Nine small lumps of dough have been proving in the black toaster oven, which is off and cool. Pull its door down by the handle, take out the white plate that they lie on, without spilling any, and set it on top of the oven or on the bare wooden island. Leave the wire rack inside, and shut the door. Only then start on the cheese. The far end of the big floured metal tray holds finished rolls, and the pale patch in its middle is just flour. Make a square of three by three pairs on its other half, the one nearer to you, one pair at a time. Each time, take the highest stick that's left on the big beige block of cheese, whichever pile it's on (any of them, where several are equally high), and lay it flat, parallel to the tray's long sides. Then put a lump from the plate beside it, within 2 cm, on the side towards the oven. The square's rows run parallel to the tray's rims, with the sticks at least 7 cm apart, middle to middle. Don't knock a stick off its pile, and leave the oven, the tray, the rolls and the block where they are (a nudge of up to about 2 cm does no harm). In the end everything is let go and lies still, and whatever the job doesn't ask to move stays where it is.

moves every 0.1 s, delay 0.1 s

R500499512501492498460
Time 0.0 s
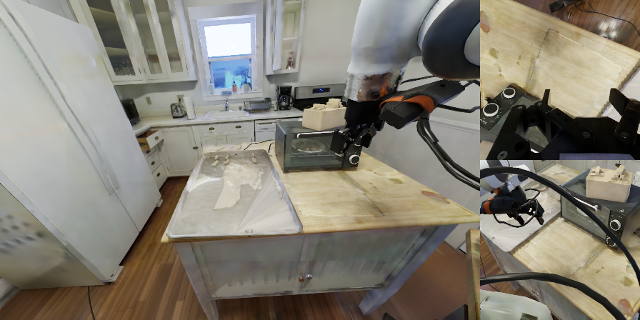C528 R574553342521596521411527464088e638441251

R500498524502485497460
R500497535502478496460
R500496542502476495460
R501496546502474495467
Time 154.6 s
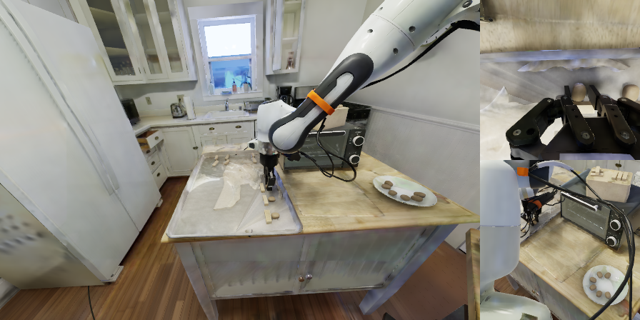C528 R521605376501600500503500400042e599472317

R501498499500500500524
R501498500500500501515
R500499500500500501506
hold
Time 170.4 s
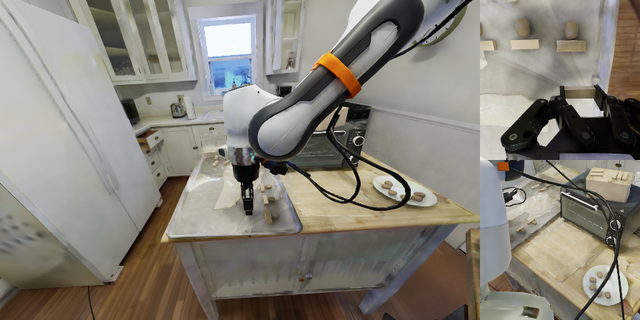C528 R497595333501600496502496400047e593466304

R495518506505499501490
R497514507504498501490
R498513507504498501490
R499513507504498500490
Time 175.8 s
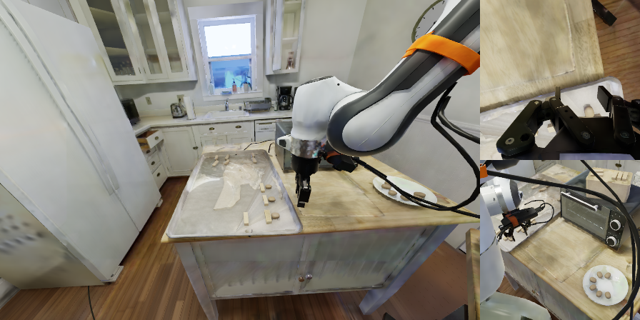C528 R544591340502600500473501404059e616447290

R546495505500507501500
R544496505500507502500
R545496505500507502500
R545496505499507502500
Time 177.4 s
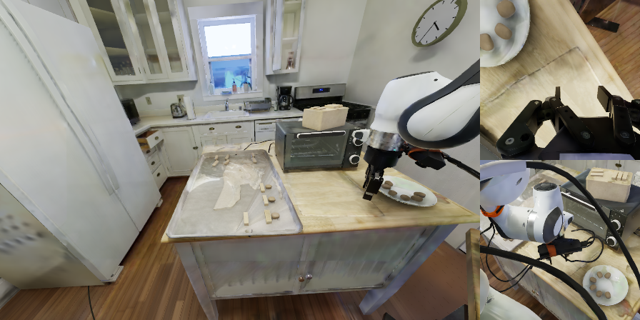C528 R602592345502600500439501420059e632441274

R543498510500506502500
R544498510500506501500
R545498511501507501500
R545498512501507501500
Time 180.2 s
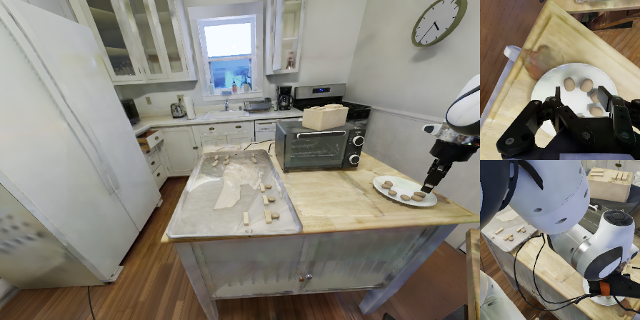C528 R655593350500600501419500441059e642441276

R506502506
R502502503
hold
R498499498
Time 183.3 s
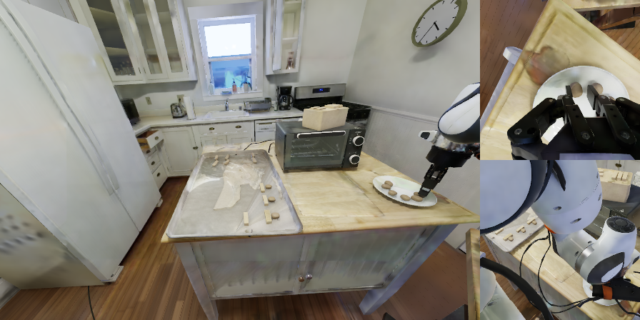C528 R656600351500600500419500442029e642442284

R501515507
R501513507
R501510508
R501508508
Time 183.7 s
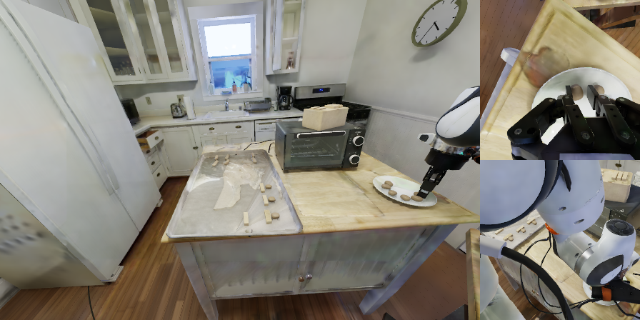C528 R656602351500600500418500443029e643443287

R501507507
R500507507
R500507506
R500506504
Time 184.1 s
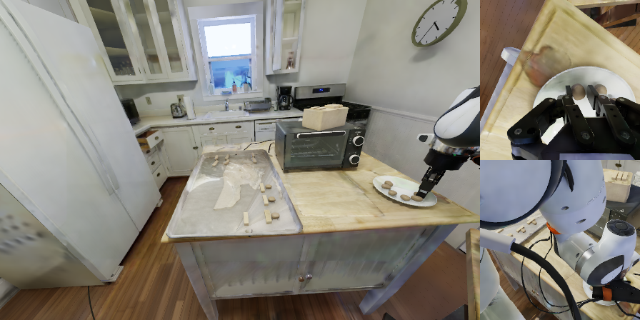C528 R656603352500600500418500443029e643444288

R499504502
R499502501
hold
R499499500
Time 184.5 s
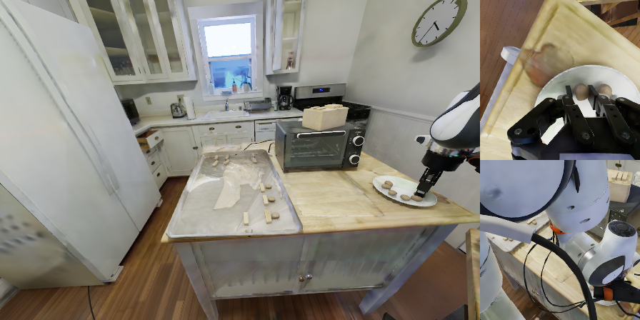C528 R656604353500600500418500443029e643444291

R499498499
R499498499
R500498499
R500498499
R500498499
R500498499
R500498499
R501498499500500500470
R501498499500500500470
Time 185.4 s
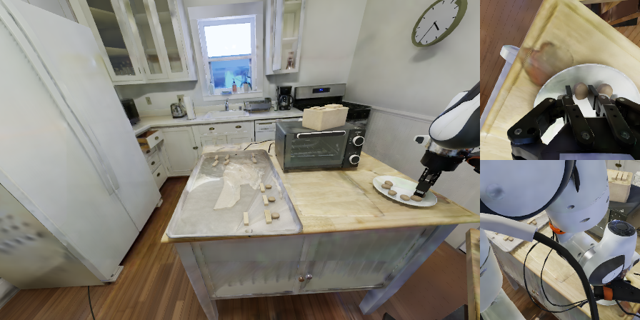C528 R656604353500600500418500443027e643444291

R501498499500500500473
R501498499500500500482
R500498499500500500484
R500499498500500500484
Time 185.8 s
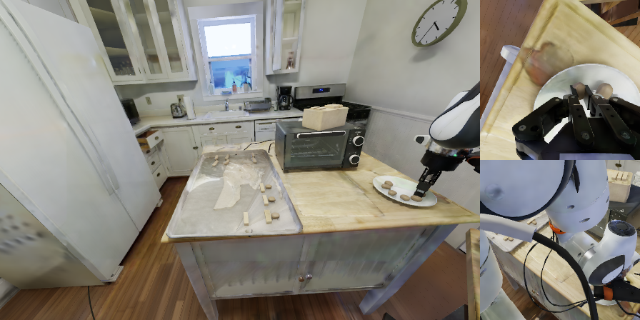C528 R656604353500600500418500443015e643444291

R500499498500500500484
R500500497
hold
hold
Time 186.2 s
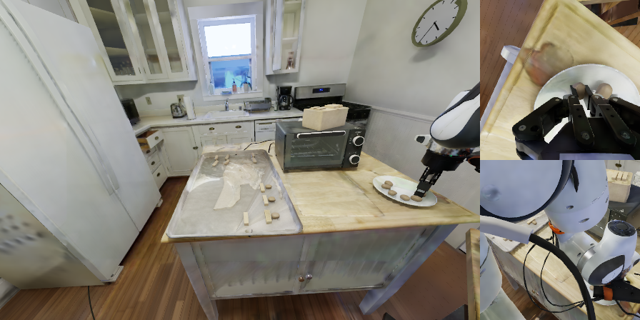C528 R656604353500600500418500443015e643444290

hold
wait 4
R499478501
R497456500
R483452499500497500490
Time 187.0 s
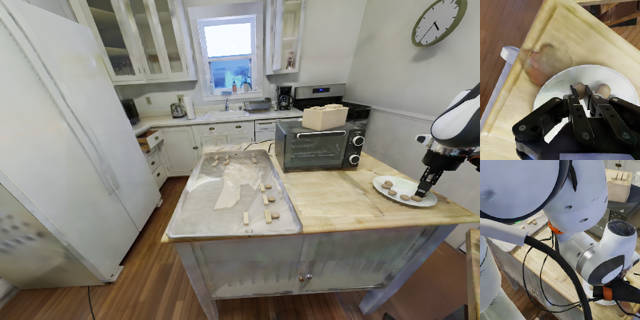C528 R656601352500600499418499443015e642443286

R471455498501495499490
R463467495501494499490
R456482491500493499490
R455492490500492498490
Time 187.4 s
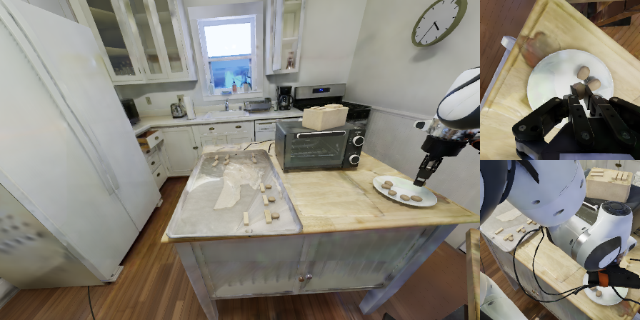C528 R646589352499600500421499439015e640440273

R454497491500491498490
R453499492499491499490
R453499493499491499490
R453498494500491499490
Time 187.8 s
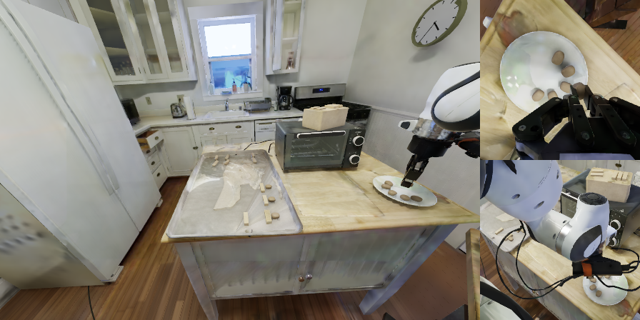C528 R632589350500600500428500431015e638440269

R452498495500492500490
R451498494500492500490
R450498494500492500490
R450499495499492500490
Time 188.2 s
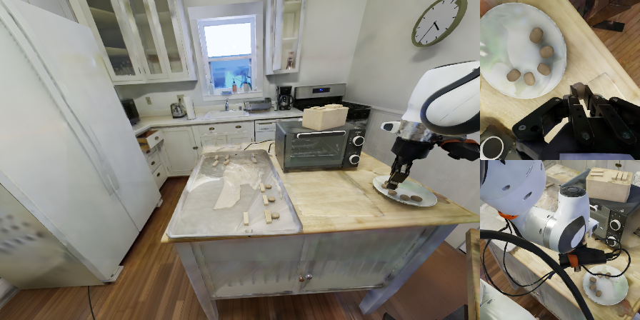C528 R618589348500600501435501424015e636440268

R449498496499492500490
R449498498499492500490
R448499499499492500490
R447501499499492500490
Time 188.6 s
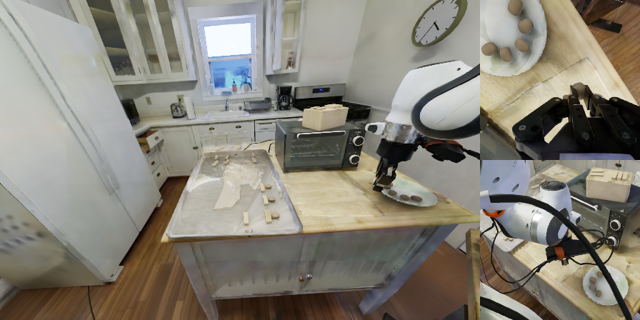C528 R604587345500600502443502418015e634440268

R446503498498492500490
R445504498498492500490
R445505498497492500490
R445506498497492500490
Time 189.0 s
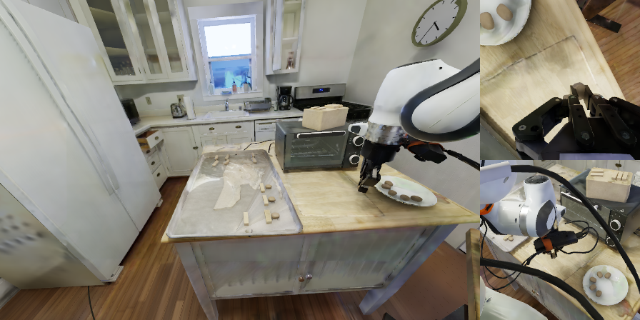C528 R589586344500600503452502412015e631440269

R444506498497492500490
R444506498497492500490
R444506498497492500490
R444507498498491499490
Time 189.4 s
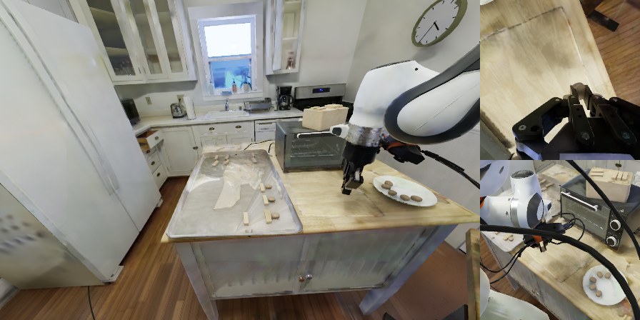C528 R577586342500600502459502409015e628441273

R444507499498491499490
R444507499498491499490
R444508499498491499490
R444508499498490498490
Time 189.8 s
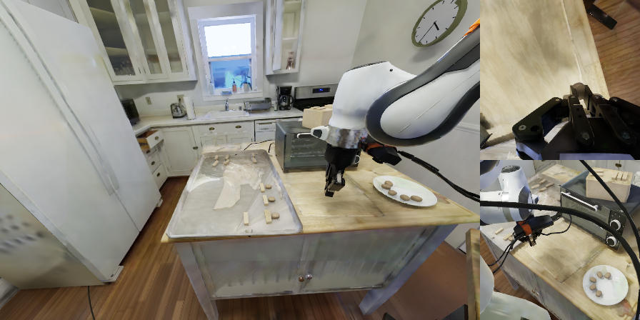C528 R560586340499600502469501405015e623442278

R444509499498490498490
R443509499498491498490
R443509499498491499490
R443509499498491499490
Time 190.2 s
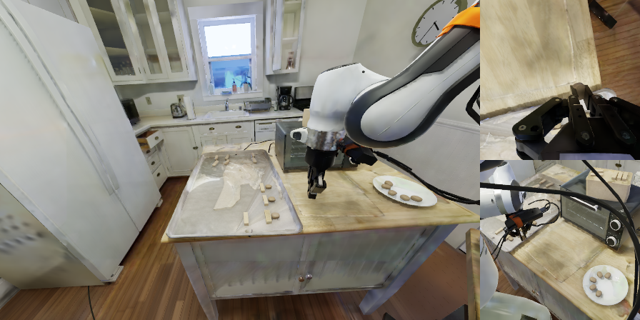C528 R545586339499600501479501402015e618445284

R443510499499491499490
R443510498499491499490
R443510498499491499490
R443510498498491499490
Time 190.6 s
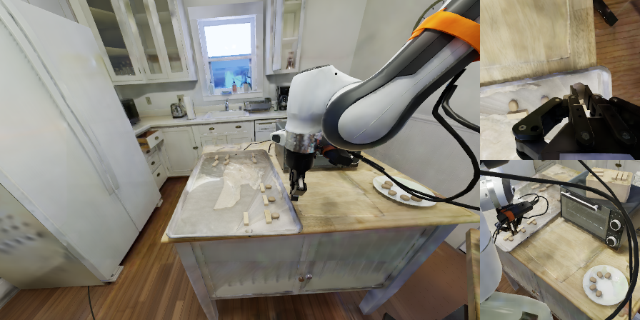C528 R531586337499600502489501401015e612448289

R442510499498491499490
R443511499499491499490
R444518499499492499490
R446524499499494498490
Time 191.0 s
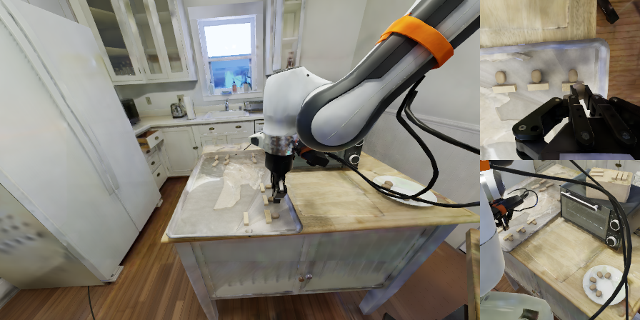C528 R518586335499600501498501400015e606452293

R450529499498496498490
R462526502
R473530504
R483531507
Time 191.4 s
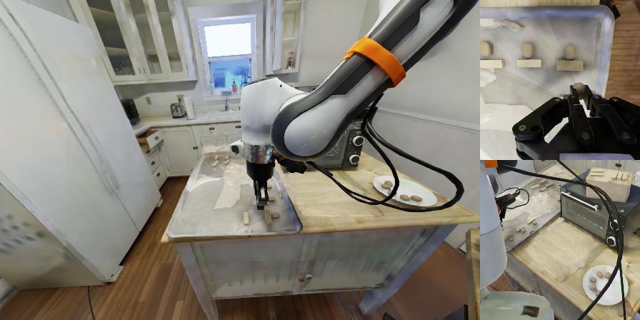C528 R505591333500600500504500400015e598459298

R489531507
R491529506
R490526505
R490523504
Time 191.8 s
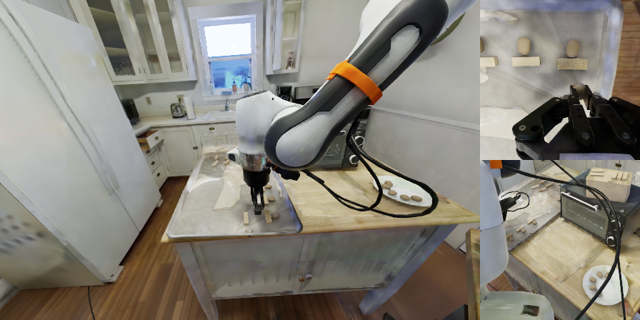C528 R505597334501600499504499400015e595463301

R489522504
R490521504
R490521505
R490520505
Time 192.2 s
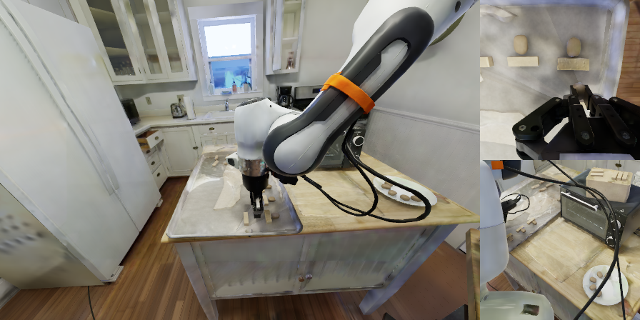C528 R504600334502600499504499400015e594464302

R491518505
R491515504
R492513504
R492511504
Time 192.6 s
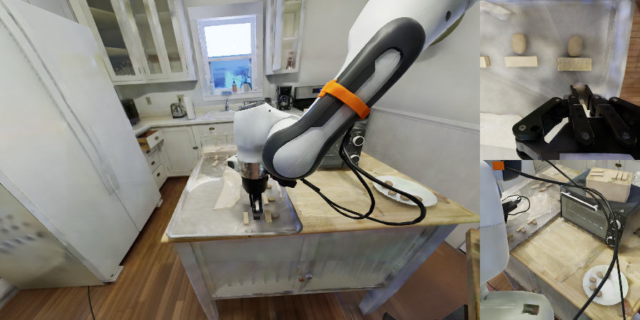C528 R504601334502600499504499400015e593466303

R492511504
R494510503
R495508502
R497504501
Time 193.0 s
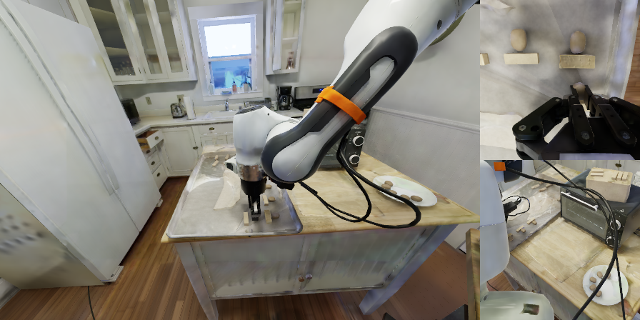C528 R502604335501600500503500400015e592467304

hold
hold
R501497500
R502498499
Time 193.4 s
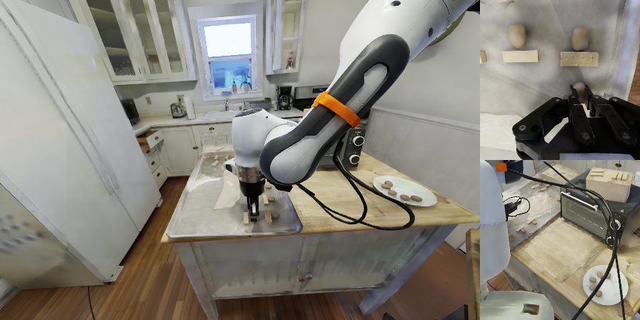C528 R501605335500600500503500400015e591468305

R503498499
R503498499
R503498499
R503498499
R503498499
R503498499
R503498499501500500540
R503499499501500500540
R503499499500500500540
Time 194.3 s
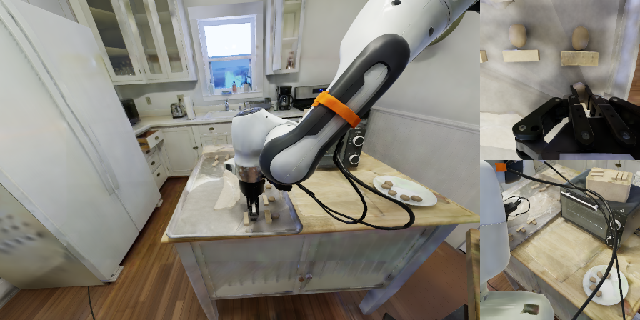C528 R502604335501600500503500400024e591468305

R502499499500500500540
R501500500500500500532
R500500500500500500524
R500501500500500500515
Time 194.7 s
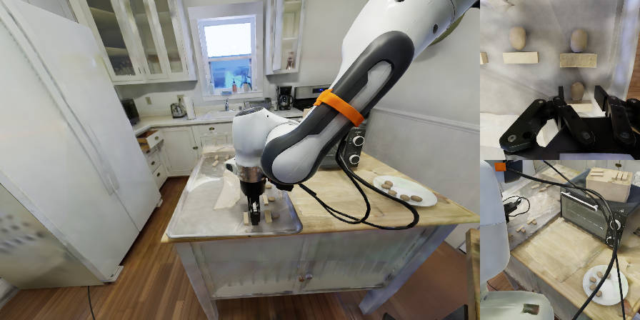C528 R502604335501600500503500400060e591468304

R499501500500500501506
hold
hold
hold
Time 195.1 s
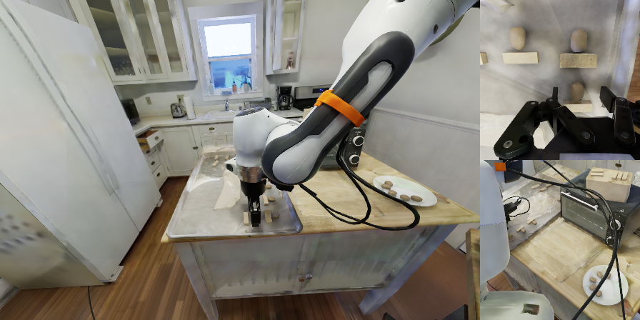C528 R502604335500600500503500400066e591468304

hold
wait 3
R502478502
R503457503
R512440510500505499500
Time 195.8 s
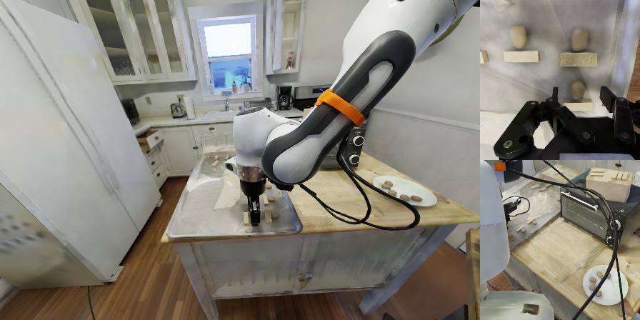C528 R501601336499600502503502400066e593465303

R521431514498510499500
R534436521497514499500
R542444527497515499500
R548453530497516499500
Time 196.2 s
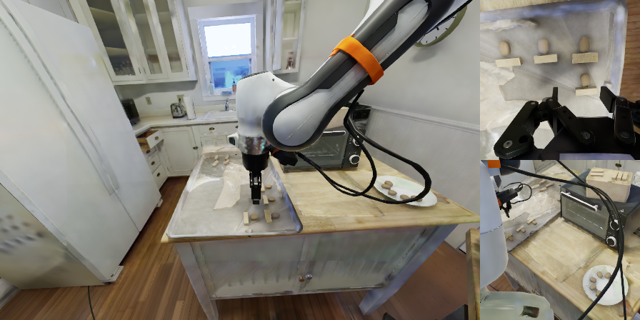C528 R507582344499600503491503400066e601458299

R548459531496516499500
R547461531496516499500
R546461531496516500500
R545460531496515500500
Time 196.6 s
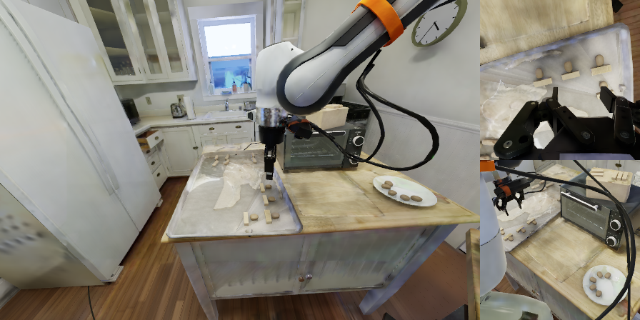C528 R521570357500600503474503404066e610451295

R544459531496515500500
R543459531496515500500
R542459531496515501500
R540458532496515501500
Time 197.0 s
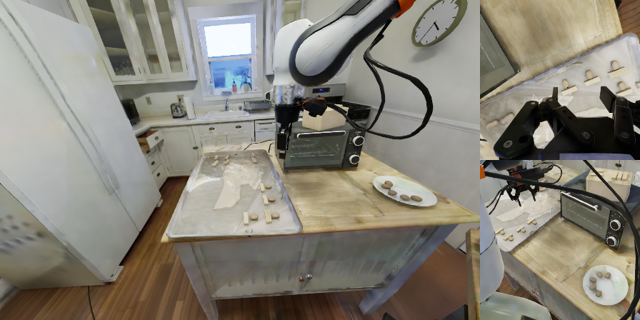C528 R536558369501600503458504410066e616448291

R538458534496515501500
R536458535496515501500
R535458535496516502500
R534460536496516502500
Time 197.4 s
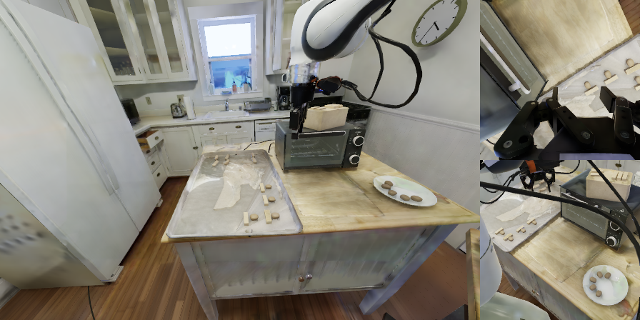C528 R550546381502600504444504418066e621446289

R534461537496516502500
R530466534496514502500
R526472532496513502500
R521477528495512502500
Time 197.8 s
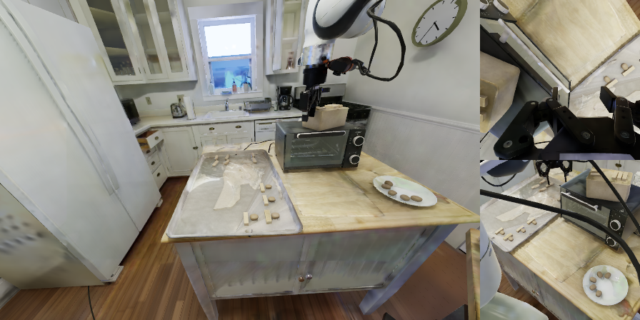C528 R563535393502600504431504428066e624445290

R519482529495511502500
R519485531495511502500
R518488533495510503500
R519491535495510503500
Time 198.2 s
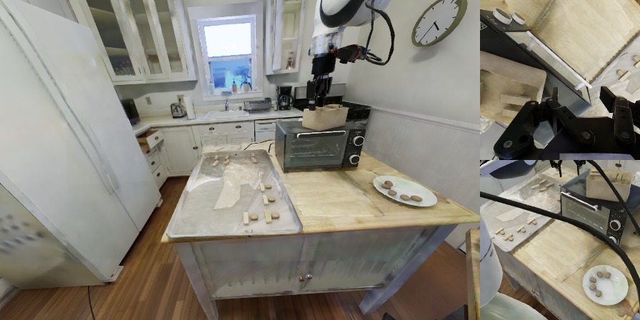C528 R572528401503600504423505436066e625446293

R519493536495510503500
R517495535495510503500
R509498527496507503500
R506500524496505503500
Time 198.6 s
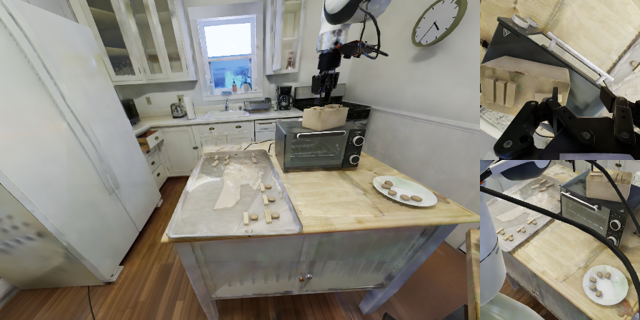C528 R581525411503600504417504445066e626448297

R503501520495502503500
R503501518495501503500
R502502517495500503500
R501503515496500503500
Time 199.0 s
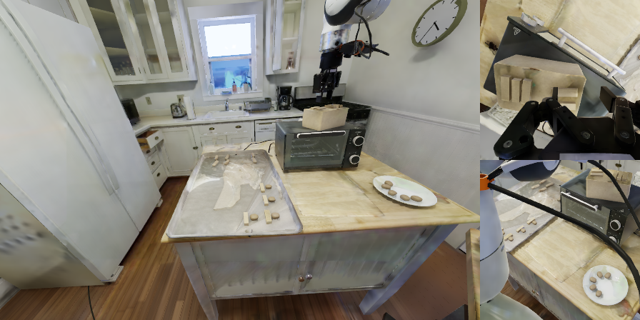C528 R585525416503600504415504448066e626450301

R500503513496499503500
R499503511496498503500
R499503510496498503500
R499503510496497503500
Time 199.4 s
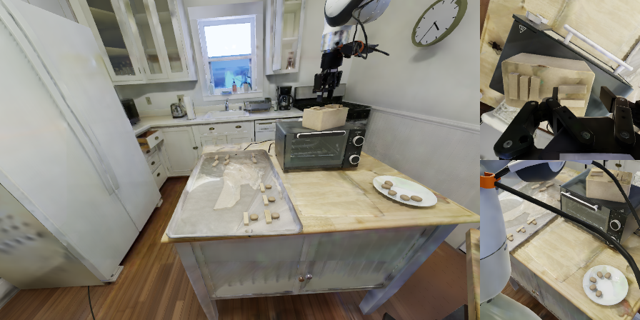C528 R587524419503600504414504449066e626451303

R499503509495497503500
R497503507495497503500
R495504505496497503500
R494504504496497503500
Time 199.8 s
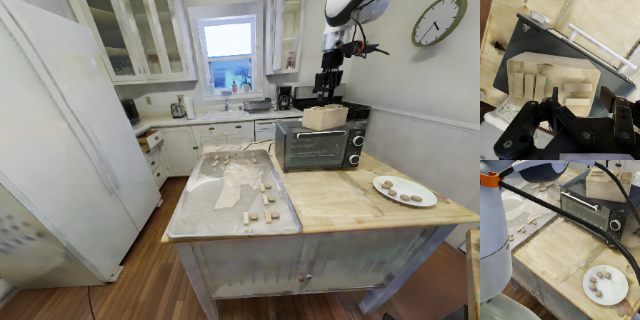C528 R589524420503600503414504449066e626452305

R493504503496497503500
R493504502496497503500
R493504502496497503500
R494504503497498502500
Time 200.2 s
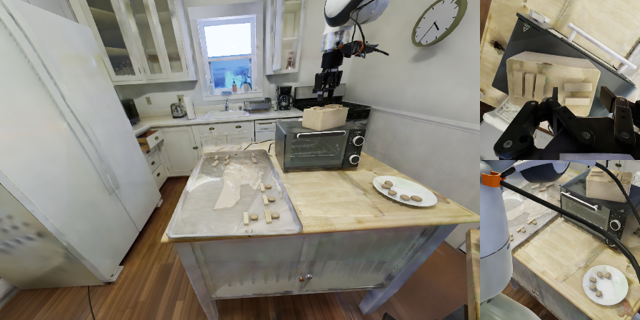C528 R588525420502600502415503448066e626452306

R496503503498498502500
R497501502
hold
R499498499
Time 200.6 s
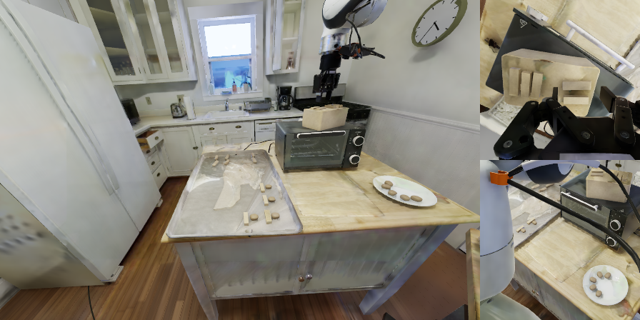C528 R587526421500600500415500447066e625454308

R500498498
R500499498
R501500498
R501500498
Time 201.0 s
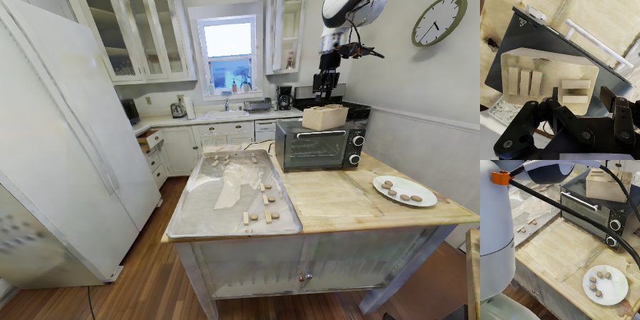C528 R587525421500600500416500446066e625454308

R501500498
R501500498
R501500498
R501500498
R501507498
R501514498
R501518499
R500518501
R500516502
R499514503
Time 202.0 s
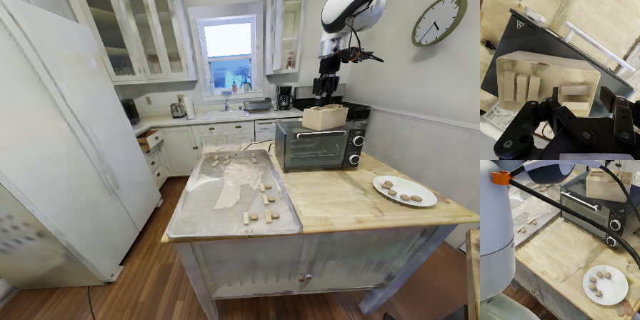C528 R587530420500600498416499446066e625454308

R499513504
R499512504
R499512504
R499510505
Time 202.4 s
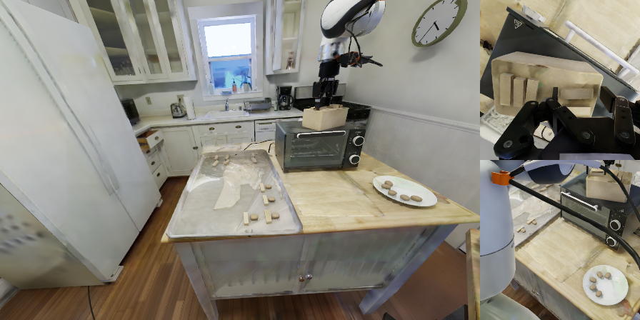C528 R587533420500600498416499446066e626454308

R499507505
R499505505
R499504505
R499504505
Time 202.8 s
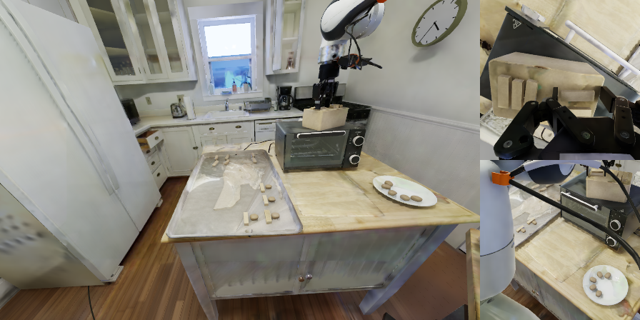C528 R587534420500600499416499446066e626454308

R499503504
R500502503
R500501502
hold
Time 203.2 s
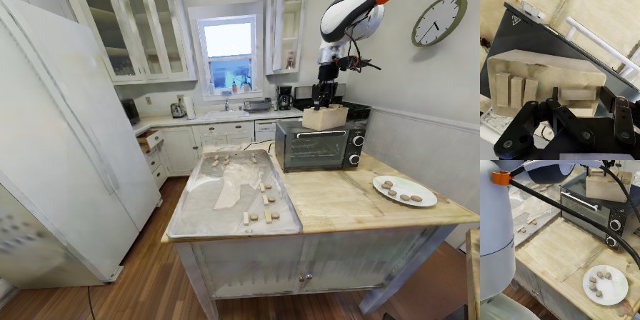C528 R587535421500600500416500446066e626454308

hold
hold
R501500501500501499460
R501500501500501499460
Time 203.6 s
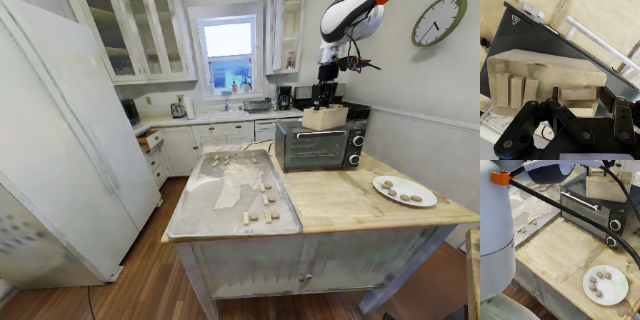C528 R587535421500600500415500447063e626454308

R501500501500501499460
R501500501500500499460
R501500501500500499460
R501500501500500499460
